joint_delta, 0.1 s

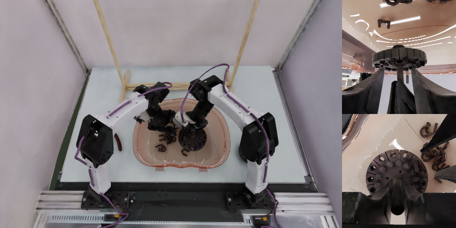R joints 32 111 100 -88 -38 -101, 246 -60 164, -42 47 -78, 76 65 -2, 15. L joints -34 110 91 -66 22 -108, 272 11 144, -13 -35 -93, 96 -30 -2, 43. Camera -160 -7 976, 52 3 -85, 1 -100 -4

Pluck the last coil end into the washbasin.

R500499500500500500485 L480516501519499471499
